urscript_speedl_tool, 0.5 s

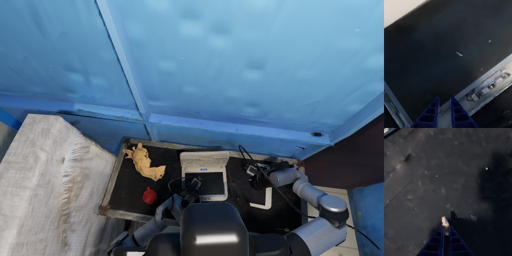R 343 1260 328, -34 92 21, 51 -1 86, 8. L 12 1255 252, 29 85 44, 84 0 -55, 15. Camera 1299, 0 88 47, 100 0 0

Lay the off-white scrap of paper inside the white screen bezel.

speedl(in_tool([-0.056, 0.041, -0.023, -0.10, 0.02, 0.25]), a=5) # right
rq_move(249) # right
speedl(in_tool([0.027, 0.053, 0.029, -0.04, 0.02, 0.06]), a=5) # left
rq_move(217) # left
